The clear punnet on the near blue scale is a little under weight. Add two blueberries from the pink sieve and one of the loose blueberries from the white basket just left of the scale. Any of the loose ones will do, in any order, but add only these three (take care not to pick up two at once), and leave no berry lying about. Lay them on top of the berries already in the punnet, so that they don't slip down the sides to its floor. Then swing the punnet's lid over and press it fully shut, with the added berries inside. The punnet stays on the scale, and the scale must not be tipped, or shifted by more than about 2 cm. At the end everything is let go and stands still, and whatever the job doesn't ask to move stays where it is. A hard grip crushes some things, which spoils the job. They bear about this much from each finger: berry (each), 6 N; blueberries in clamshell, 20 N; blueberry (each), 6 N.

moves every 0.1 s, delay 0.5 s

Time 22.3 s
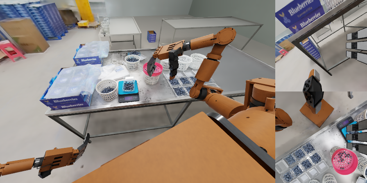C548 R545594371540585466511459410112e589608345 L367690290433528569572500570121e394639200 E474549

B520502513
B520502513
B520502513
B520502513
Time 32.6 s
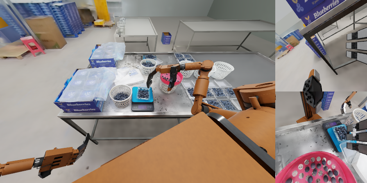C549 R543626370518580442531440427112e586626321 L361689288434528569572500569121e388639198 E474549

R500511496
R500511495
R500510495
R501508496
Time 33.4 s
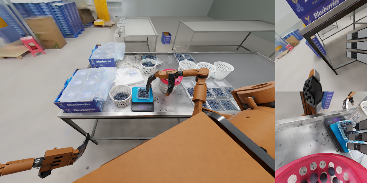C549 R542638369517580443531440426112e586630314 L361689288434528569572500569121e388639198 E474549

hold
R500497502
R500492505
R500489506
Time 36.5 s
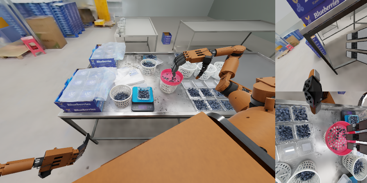C549 R598614393529593479546467418112e618595341 L361689288434528569572500569121e388639198 E474549

R500502500
hold
hold
hold
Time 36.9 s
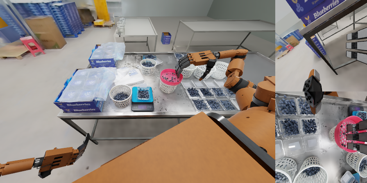C549 R607621395530594483548470417112e625589340 L361689288434528569572500569121e388639198 E474549

R499502502500498500500
R499504504
R499502503500499500500
R499501502
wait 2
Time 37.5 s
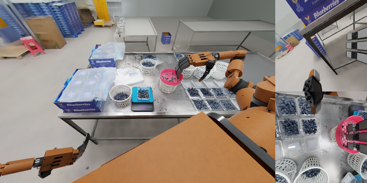C549 R607622395531594483548470418112e625589340 L361689288434528569572500569121e388639198 E474549

hold
hold
R501500499
R502501498
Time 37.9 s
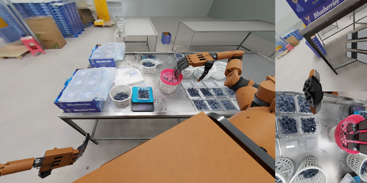C549 R606624396531594484550470419112e625587341 L361689288434528569572500569121e388639198 E474549

R502501498
hold
hold
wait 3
R499506499
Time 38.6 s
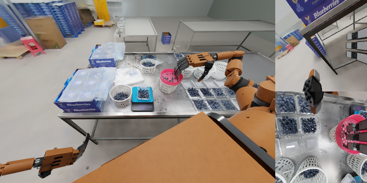C549 R606624396531594484549470419112e625587341 L361689288434528569572500569121e388639198 E474549

R499511499
R499511499
R500510499
R500508500
R500506500
R501503500
R500502500
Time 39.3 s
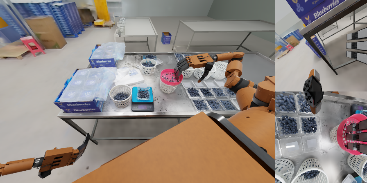C549 R607626396531594484549470418112e625588340 L361689288434528569572500569121e388639198 E474549

hold
hold
hold
hold
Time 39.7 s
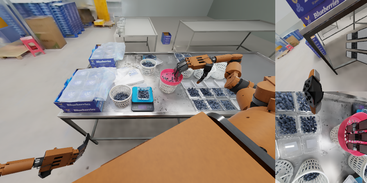C549 R607629396530594484550471418112e625589340 L361689288434528569572500569121e388639198 E474549

R501498499
R501496500
R500491500
R500486500
R501479500
R501472500
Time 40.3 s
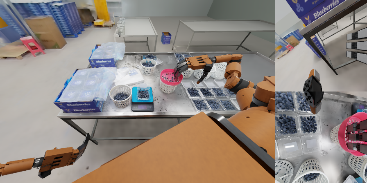C549 R607629396530594484549471418112e625589340 L361689288434528569572500569121e388639198 E474549

R500474500
R500477500
R500488501
R500497501
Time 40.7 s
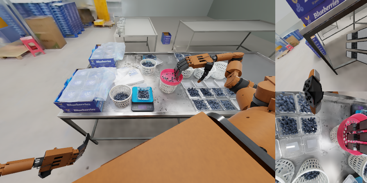C549 R607625396531594483549469418112e625588341 L361689288434528569572500569121e388639198 E474549

hold
hold
hold
R498497500499499496500
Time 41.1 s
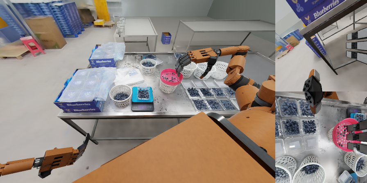C549 R606615396531594484549470418112e624585343 L361689288434528569572500569121e388639198 E474549

R497493500498500492500
R493488500498501487500
R490487500497501483500
R489493501497500484500
R490500502498500486500
R494507501499500493500
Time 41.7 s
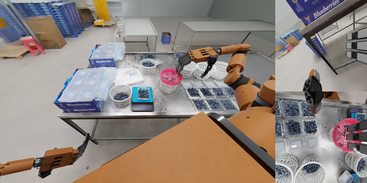C549 R607614396535592482548467419112e623584344 L361689288434528569572500569121e388639198 E474549

R498511501
R500509500
R500505500
hold
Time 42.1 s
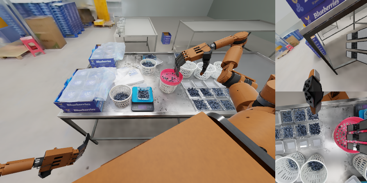C549 R603610396554581478538453420112e616585347 L361689288434528569572500569121e388639198 E474549

hold
hold
hold
R502502500
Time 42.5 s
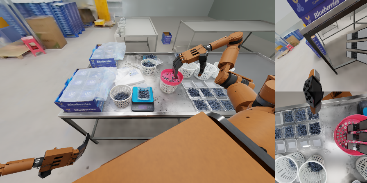C549 R601613396557579478537451421112e614587347 L361689288434528569572500569121e388639198 E474549

R504503500
R503503500
R502502500
hold
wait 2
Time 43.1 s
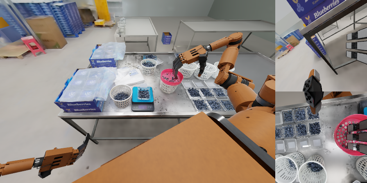C549 R602614396557579478537451421112e614587347 L361689288434528569572500569121e388639198 E474549

hold
R499504500
R499509500
R500510500
R500509500
R500507500
R500504500
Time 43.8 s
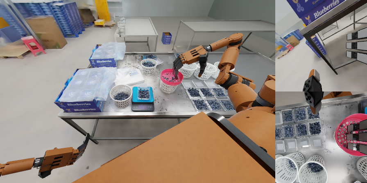C549 R602615396557579478537451421112e615587347 L361689288434528569572500569121e388639198 E474549

R500502500
R500502500
hold
hold
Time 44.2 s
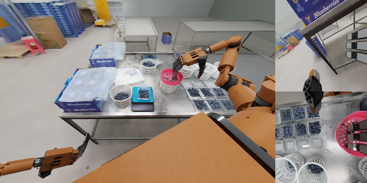C549 R603619396557579478536452420112e615589346 L361689288434528569572500569121e388639198 E474549

hold
hold
R501501501
R502502503
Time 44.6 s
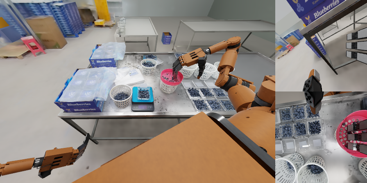C549 R603620396557579478537452420112e615590345 L361689288434528569572500569121e388639198 E474549

R502501502
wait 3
R499502499
R498504499
R498503500
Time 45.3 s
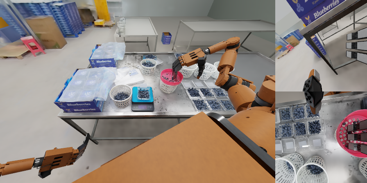C549 R603620397557580478537452421112e615589346 L361689288434528569572500569121e388639198 E474549

hold
hold
hold
hold
R501498499
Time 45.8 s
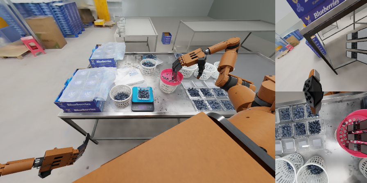C549 R603620397556580478537452420112e615590345 L361689288434528569572500569121e388639198 E474549

R501496500
R501491500
R501486500
R500479499
R500473499
R501474500
R501478500
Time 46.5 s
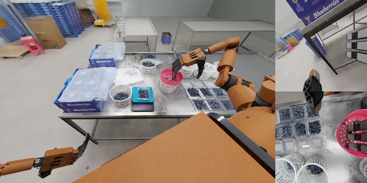C549 R602620397557579478536452420112e615589346 L361689288434528569572500569121e388639198 E474549

R500488501
R500497500
hold
hold
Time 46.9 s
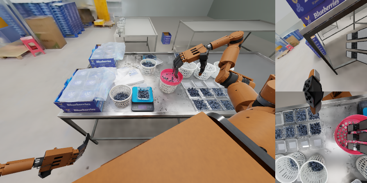C549 R602611397557579478537451421112e614585348 L361689288434528569572500569121e388639198 E474549

hold
hold
R491501497499502501500
R481501493498503502500
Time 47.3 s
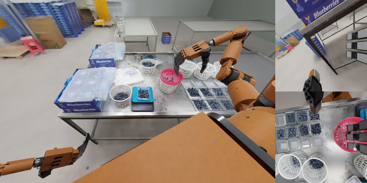C549 R602606397557579478537452420112e613582349 L361689288434528569572500569121e388639198 E474549

R468503488496503504500
R459504485495504506500
R456505484495505506500
R456505484495505506500
R456505483495505506500
R456505483495505506500e480527487
R457507483495504506500e481526485
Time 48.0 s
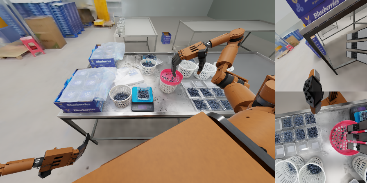C549 R593607393552580471534449421112e609589348 L361689288434528569572500569121e388639198 E474549

R457507483495504506500
R458510484495505506500
R460512484496505506500
R462514484496504505500
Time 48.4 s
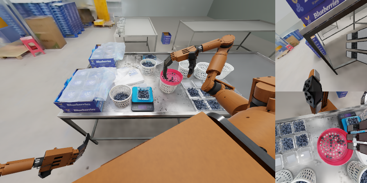C549 R574608386542582460532446423112e599600344 L361689288434528569572500569121e388639198 E474549

R462516485496504505500
R465517486496504505500
R468517487496504504500
R476513490497503503500
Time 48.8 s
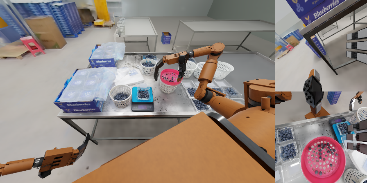C549 R556612379531582451532443424112e590611337 L361689288434528569572500569121e388639198 E474549

R485509494498501502500
R491505497
R495502498499501501500
R498500499
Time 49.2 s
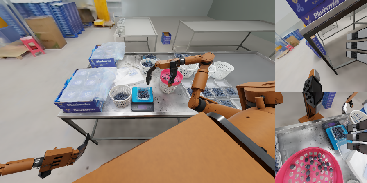C549 R540618373522581445531441426112e581620328 L361689288434528569572500569121e388639198 E474549

hold
hold
hold
R498503500
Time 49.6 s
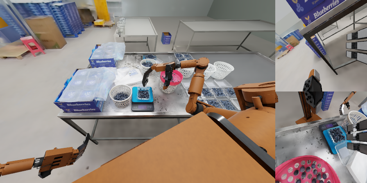C549 R534622370519579442531439427112e578624323 L361689288434528569572500569121e388639198 E474549

R495506499
R497514499
R499521500
R500522500
R500520499
R500516499
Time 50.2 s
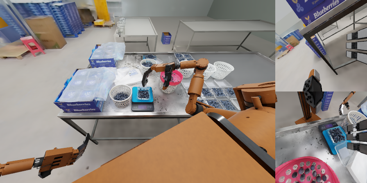C549 R533623370518579442531439427112e577625322 L361689288434528569572500569121e388639198 E474549

R500512500
R500511498
R500512495
R500512495
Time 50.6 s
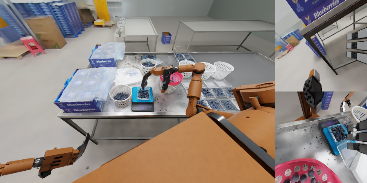C549 R533631370518579442531440427112e577627318 L361689288434528569572500569121e388639198 E474549

R500512495
R500510496
R500507496
R501504498
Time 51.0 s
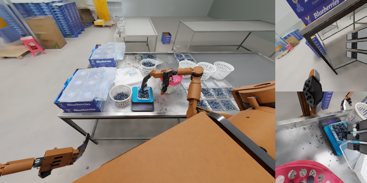C549 R533636370517580442531440426112e578629315 L361689288434528569572500569121e388639198 E474549

R501502499
hold
hold
R500503498
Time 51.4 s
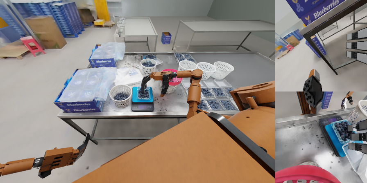C549 R533640369517580443531441426112e578630312 L361689288434528569572500569121e388639198 E474549

R500505498
R501504498
R501503498
R500502498
R500502499
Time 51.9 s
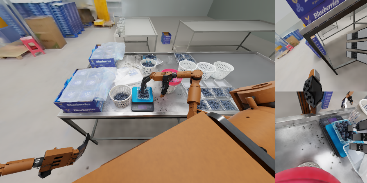C549 R533641368517580443531441426112e578630312 L361689288434528569572500569121e388639198 E474549

R501502499
hold
hold
R500495502
